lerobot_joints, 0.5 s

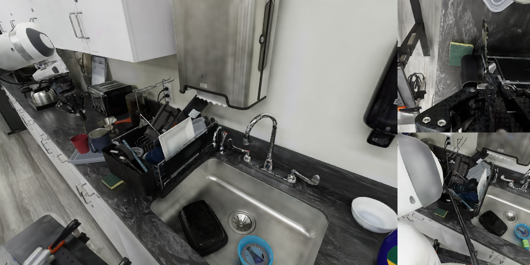R joints 21 8 21 -114 -19 110 142, 442 302 269, 4 -31 -95, 100 -4 6, 2. Camera 77 -478 605, 73 46 -51, 51 -86 -4
{"j1.pos": 21.3, "j2.pos": 8.1, "j3.pos": 20.5, "j4.pos": -114.3, "j5.pos": -19.1, "j6.pos": 110.1, "j7.pos": 141.7, "grip.pos": 2}

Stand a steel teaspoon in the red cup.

{"j1.pos": 34.3, "j2.pos": 38.1, "j3.pos": 20.0, "j4.pos": -75.4, "j5.pos": -22.6, "j6.pos": 88.8, "j7.pos": 156.1, "grip.pos": 0}
